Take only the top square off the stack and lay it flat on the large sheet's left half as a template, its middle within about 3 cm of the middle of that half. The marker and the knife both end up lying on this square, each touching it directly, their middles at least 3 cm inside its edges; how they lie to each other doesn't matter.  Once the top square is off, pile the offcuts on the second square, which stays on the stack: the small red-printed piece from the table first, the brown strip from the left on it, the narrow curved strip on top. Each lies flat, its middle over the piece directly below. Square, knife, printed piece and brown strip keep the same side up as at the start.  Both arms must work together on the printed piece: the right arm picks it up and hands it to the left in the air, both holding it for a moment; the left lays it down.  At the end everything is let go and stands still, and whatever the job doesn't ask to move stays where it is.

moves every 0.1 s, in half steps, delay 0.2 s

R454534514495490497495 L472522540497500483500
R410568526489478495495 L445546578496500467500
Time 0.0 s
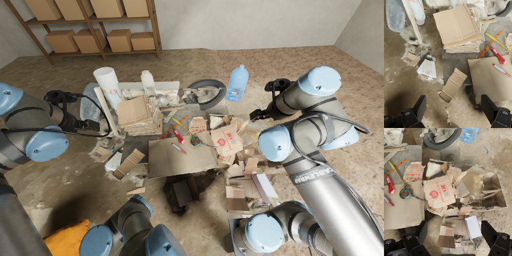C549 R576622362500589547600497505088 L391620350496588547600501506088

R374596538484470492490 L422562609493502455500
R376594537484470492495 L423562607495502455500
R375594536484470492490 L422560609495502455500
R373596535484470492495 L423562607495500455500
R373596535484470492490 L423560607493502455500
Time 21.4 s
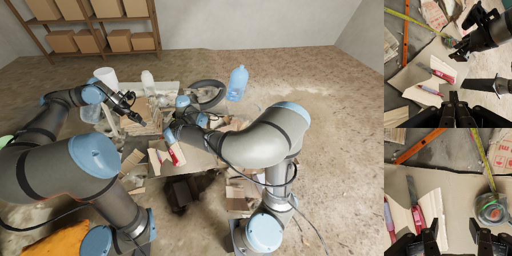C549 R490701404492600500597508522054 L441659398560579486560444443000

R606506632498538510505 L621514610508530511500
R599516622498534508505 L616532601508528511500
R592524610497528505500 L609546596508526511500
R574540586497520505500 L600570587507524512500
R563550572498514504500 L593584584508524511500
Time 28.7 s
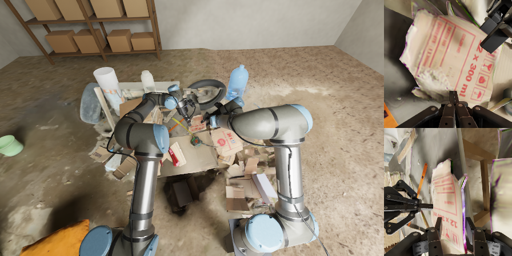C549 R518714441426567506567574495041 L493721443535591476537463414000

R508496497501498512485
R505500498500500509475 L501500498
R501498498501500507488
R500500500500500504488 L501500498
R501504498499500502491
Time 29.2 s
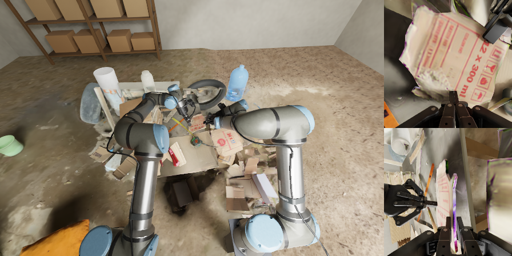C549 R520712441421561506561579496009 L493720443535591476537463414000

R501506498497500501492
R501506498500500500492 L501500498
R501508498
R501508498 L501498498
R501506498
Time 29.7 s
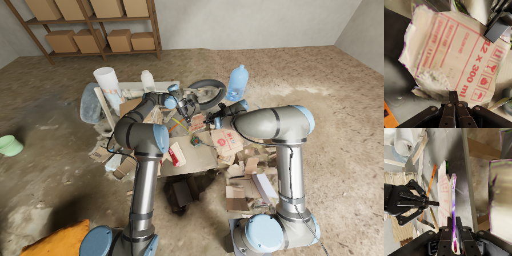C549 R520712441420560506560580496009 L493720443535591476537463415000

R501506498
R501506498
R501506498
R507482499 L482454491494492490500
R513458500 L463410485484484482500
R516432499499502502492 L447374481480478473500
R515424501502504505492 L446372483480476473500
R510412494505512522494 L443374484480476473500
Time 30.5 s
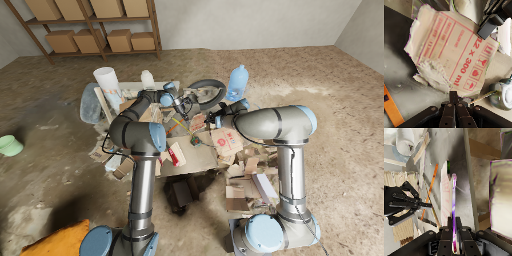C549 R522706441420560506560580496006 L488708441545585472539453421000

R507406486508520535500 L441378483477476474500
R495402478510524545500 L436386485478476472514
R485406475511524543500 L431392487479472470505
R468420474509520537496 L421404489475470468510
R457436473506516529496 L417412489473470467500
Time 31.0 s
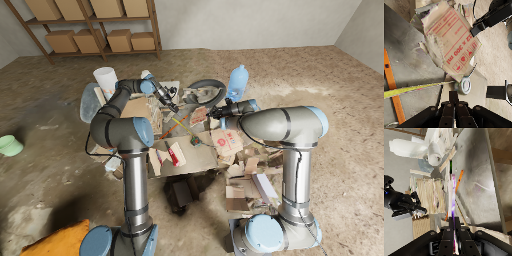C549 R521683437409535523535594495005 L473680436570565470540430441009

R440448472503510521496 L411418491474470466512
R436454472502510519496 L409422490474470466507
R427458472502508514496 L408422490472470465513
R425462471502508514496 L407422491472470467507
R422462472504506511496 L406424493472468465513
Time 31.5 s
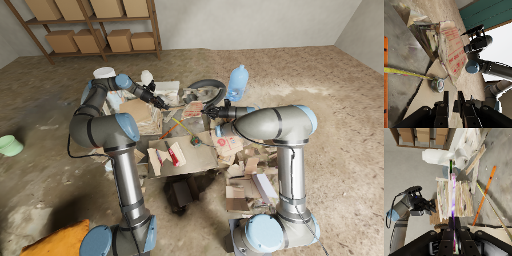C549 R509672432407520531519598496005 L455664434589540476530412465018

R423460470503506512496 L404426492472468465507
R421460471502504510496 L415442493472468465511
R421460471502504510496 L425456495473470467505
R421458471502506510496 L456492499478474472505
R423458470504506511496 L479516501481478475500
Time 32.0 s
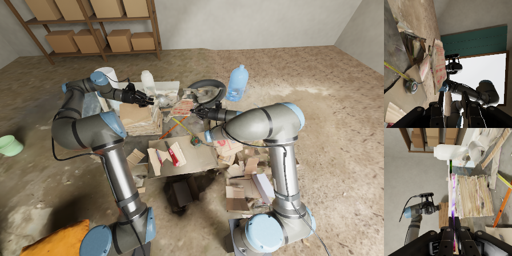C549 R492664426407512536511599497005 L436650432599511494510401491036

R421460470501506512496 L499522502489488486500
R423460470504506511496 L499508502495494496500
R421460470502506510496
R423458470504506511496
R449472481501502507496
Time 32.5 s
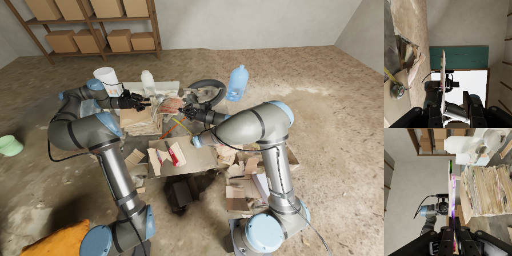C549 R474656419409503541503600499005 L433652432600500503500400500036

R477486492
hold
hold
hold
hold
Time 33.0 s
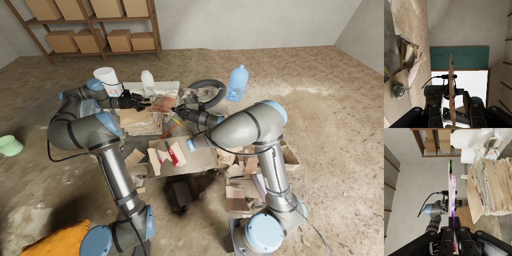C549 R468652417409500541500600499005 L433652432600500503501400499036

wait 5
L515500496
L531500495
L545502490
L546502491
L529502494498502499464
L514500498498502499464
L500502500498500499466
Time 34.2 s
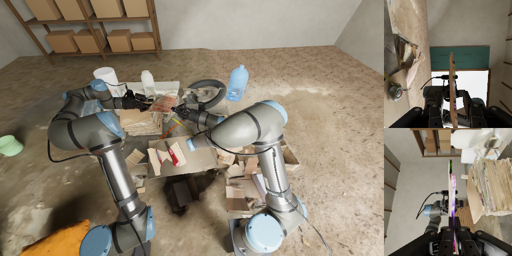C549 R468652417409500541500600499005 L441651431600501503501400499035

L501504498500500500481
L501504498500500500495
L501500498500500500495
hold
hold
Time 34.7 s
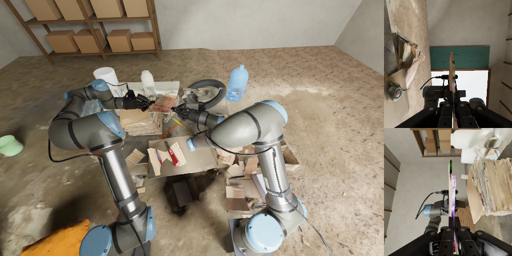C549 R468652417409500541500600499005 L441652431600500503500400500005

hold
hold
R500500500500500500525
R500500500500500500525
R512500494500500500540
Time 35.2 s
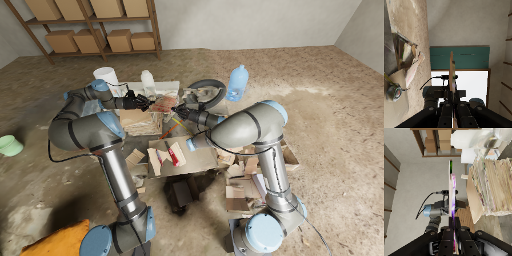C549 R468652417409500541500600499005 L441652431600500503500400500005

R522500491500500500527
R545504484503498499515 L463502504501496498496
R556508484504498495500 L424504506503490499496
R551524518521488483500 L389506510504486497496
R538538551535480472500 L385506510504484497496
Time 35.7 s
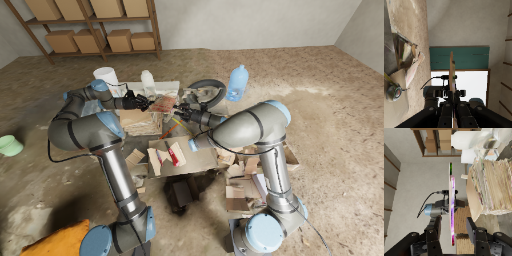C549 R474653415409500541501600501046 L435652431600500505500400499005

R522558594553470463500 L382506511504484497496
R516568607557468458500 L382508511504484497496
R512574619562464454500 L383508509503484499496
R513572617560464453500 L382508511504486497496
R514572615559464455505 L381508508503484499496
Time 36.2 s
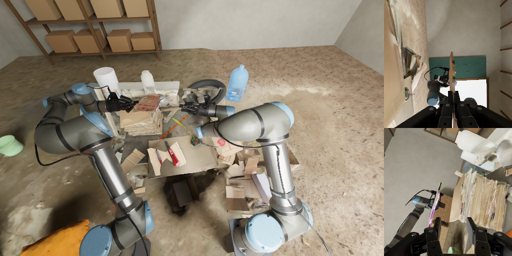C549 R480664433404515523523589539046 L410653433598498517498400497005

R508548577540476472505 L421506507501490498496
R510550578541476470500 L424506506501490498496
R508558586544474468500 L416508509502490496496
R513574617561466456500 L385512510504486497496
R507578612555470459500 L397520507503486499496
